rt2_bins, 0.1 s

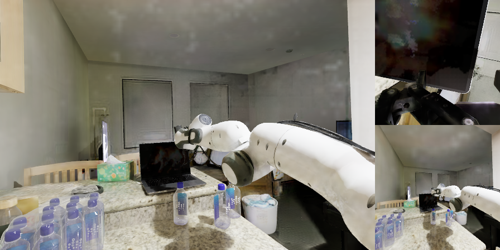R 912 -408 328, 84 -36 -42, 42 -8 91, 89. Camera 41 409 439, 71 -70 1, -70 -71 -3

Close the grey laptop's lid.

0 128 127 122 129 131 128 0
